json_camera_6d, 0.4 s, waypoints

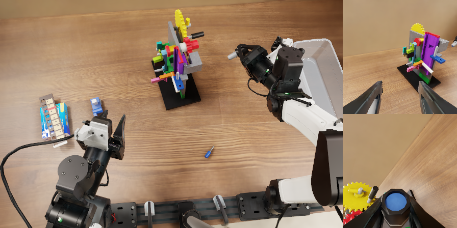R 213 -189 841, -40 -67 63, 51 42 75, 28. L -141 9 691, 26 -84 48, 97 24 -11, 44. Camera 891, -1 -37 -93
{"right": {"position": [0.213, -0.189, 0.841], "rotation": [0.765, -0.620, -0.174, 0.508, 0.416, 0.754], "gripper": 0.028}, "left": {"position": [-0.141, 0.009, 0.691], "rotation": [0.027, -0.491, -0.871, 0.965, 0.239, -0.105], "gripper": 0.044}}

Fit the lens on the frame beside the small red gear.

{"right": {"position": [0.155, -0.176, 0.824], "rotation": [0.865, -0.484, 0.129, 0.039, 0.322, 0.946], "gripper": 0.000}, "left": {"position": [-0.141, 0.009, 0.691], "rotation": [0.026, -0.490, -0.871, 0.965, 0.239, -0.106], "gripper": 0.044}}
